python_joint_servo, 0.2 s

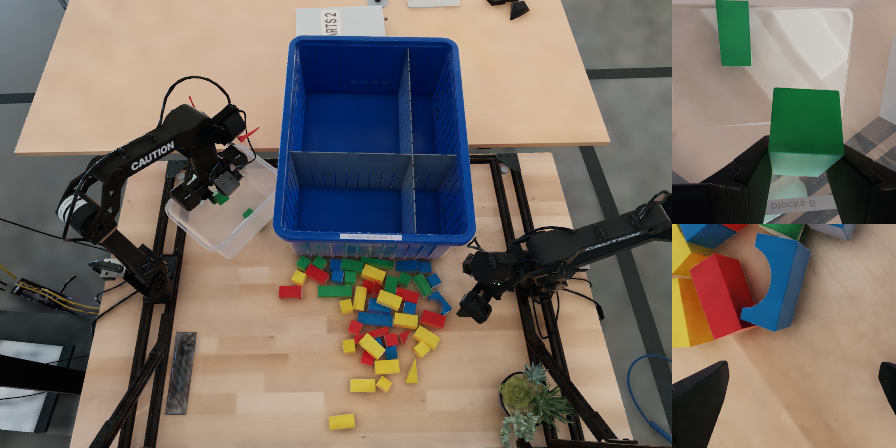R joints 10 44 18 -39 -7 54, -52 -288 52, -20 38 -90, 70 -59 -40, 80. L joints 53 91 73 -79 -1 93, 202 312 143, -9 7 -99, -76 64 12, 28. Camera -304 22 1037, 42 0 -91, -2 -100 -1
right.servo_j([0.183, 0.776, 0.321, -0.683, -0.116, 0.941])
right.gripper.move(0.080)
left.servo_j([0.932, 1.591, 1.273, -1.372, -0.011, 1.625])
left.gripper.move(0.028)

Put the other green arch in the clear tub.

left.servo_j([0.930, 1.653, 1.192, -1.277, -0.015, 1.617])
left.gripper.move(0.000)
